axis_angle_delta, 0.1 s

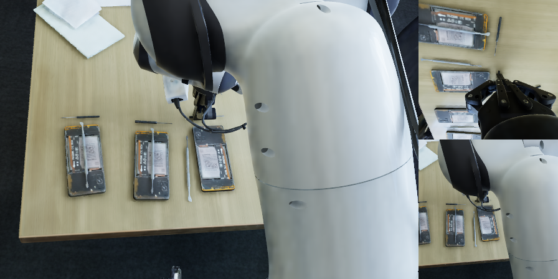R 578 19 15, 1 0 -100, 100 9 1, 4. Camera -32 211 850, 53 -21 -82, -9 -98 19

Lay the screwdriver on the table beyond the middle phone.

position: 0.2 0.0 0.4; rotation: -0.04 0.41 -0.91 1.6; gripper: 0.0
